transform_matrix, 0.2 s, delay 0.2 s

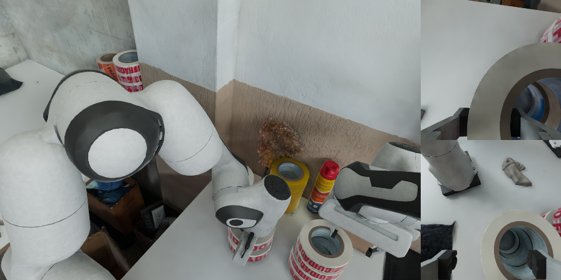R 306 -266 219, -27 10 -96, 37 93 0, 77. L 309 -3 104, 4 18 -98, 98 -19 0, 36. Camera -126 -6 873, 73 19 -66, 26 -97 0
right matrix: -0.889 0.370 -0.271 0.306 0.356 0.929 0.103 -0.266 0.289 -0.005 -0.957 0.219; gripper: 0.077
left matrix: 0.182 0.983 0.035 0.309 0.967 -0.185 0.177 -0.003 0.180 0.002 -0.984 0.104; gripper: 0.036

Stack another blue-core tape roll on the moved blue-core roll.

right matrix: -0.889 0.370 -0.270 0.306 0.356 0.929 0.104 -0.266 0.290 -0.004 -0.957 0.219; gripper: 0.078
left matrix: 0.167 0.986 0.029 0.314 0.972 -0.169 0.165 -0.009 0.167 0.000 -0.986 0.081; gripper: 0.000
